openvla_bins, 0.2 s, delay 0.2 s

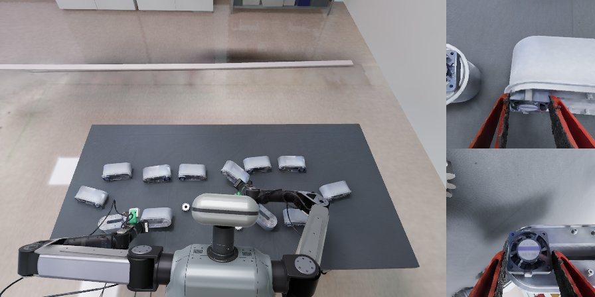R 96 195 1338, -17 -5 98, -76 -63 -16, 38. L -385 360 1222, 5 -1 100, 99 -11 -5, 38. Camera 1303, 2 -57 -82

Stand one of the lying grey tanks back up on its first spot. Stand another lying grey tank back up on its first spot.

133 129 126 128 126 157 0 129 126 126 115 130 124 0
